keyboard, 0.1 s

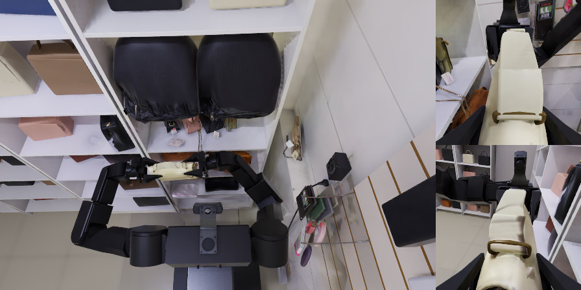R -160 978 471, -98 12 -14, -15 -10 98, 51. L -276 994 468, 100 6 5, 5 9 -99, 53. Camera 1446, -2 86 51, 100 2 0

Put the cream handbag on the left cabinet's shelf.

R> r1 z33 L> d1 f2 w1 x41
